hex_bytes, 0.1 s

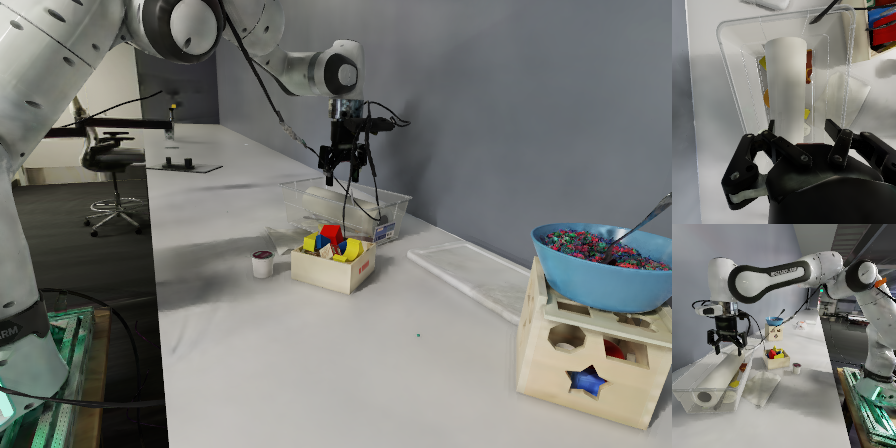R 26 227 1005, 0 100 -1, -76 -1 -65, 87. Camera 362, 1 32 95, 100 -4 0

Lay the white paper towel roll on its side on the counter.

7FE8048007FC7FA803000
